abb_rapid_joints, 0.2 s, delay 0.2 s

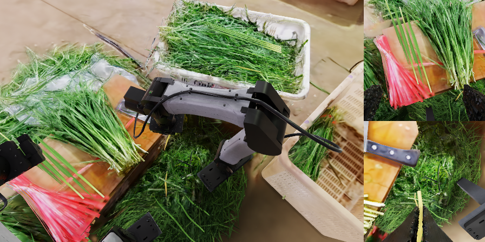R joints 30 82 61 -71 6 74, 202 -112 410, 3 -11 -99, -70 -71 6, 7. L joints 11 77 99 -83 7 11, 277 248 611, 48 -3 -88, -3 -100 1, 94. Camera -41 12 1066, 34 -24 -91, -60 -80 -1
T_ROB_R: MoveAbsJ [30.4,81.5,61.2,-71.2,6.3,74.0], vmax, fine, tool0;
T_ROB_R: g_MoveTo 7.1;
T_ROB_L: MoveAbsJ [11.2,76.7,98.6,-83.5,7.1,10.9], vmax, fine, tool0;
T_ROB_L: g_MoveTo 94.0;

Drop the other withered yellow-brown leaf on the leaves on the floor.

T_ROB_R: MoveAbsJ [55.0,79.5,45.8,-56.3,-0.1,89.6], vmax, fine, tool0;
T_ROB_R: g_MoveTo 1.8;
